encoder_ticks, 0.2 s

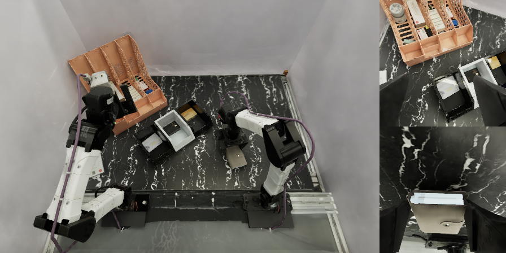R joints 26 104 64 -51 0 10, 244 -179 25, 0 -1 -100, 29 -96 1, 76. L joints -14 58 78 -48 -22 -19, 282 285 349, 89 17 -43, 24 -96 13, 92. Camera -182 10 962, 51 1 -86, 0 -100 -2
2343,3234,2781,1471,2048,2157,76,1886,2702,2934,1499,1794,1836,92

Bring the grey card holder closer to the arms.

2344,3256,2780,1487,2048,2165,71,1886,2702,2934,1499,1794,1836,92
